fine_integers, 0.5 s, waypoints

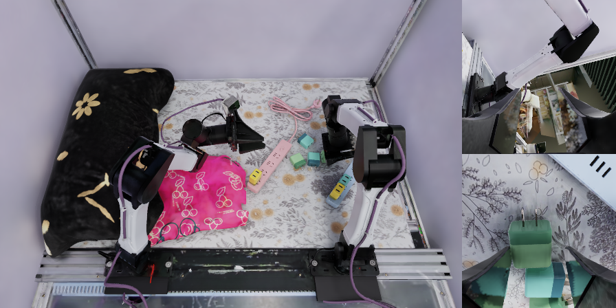R 367 -324 32, -5 -34 -94, -100 4 4, 58. L 292 -57 249, 1 -98 19, -11 19 98, 43. Camera -178 19 964, 51 1 -86, 0 -100 -1
36655,-32384,3190,19820,-20455,3120,5774,29198,-5652,24851,13792,-687,1011,4314

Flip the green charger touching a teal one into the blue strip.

37371,-32820,2787,19983,-20492,3371,5856,29196,-5651,24860,13791,-690,1014,4404
